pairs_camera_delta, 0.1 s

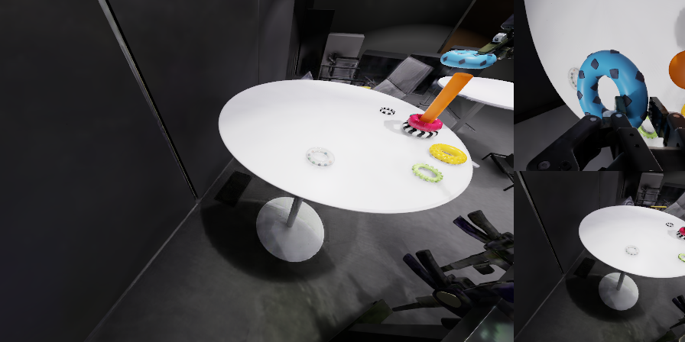R 579 -293 402, -69 52 49, 72 49 50, 29. Camera 328, 1 -69 -73

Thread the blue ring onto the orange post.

position x=+51 y=-15 z=+31 rotation rx=+2.1 ry=-5.0 rz=-2.5 grip=-29
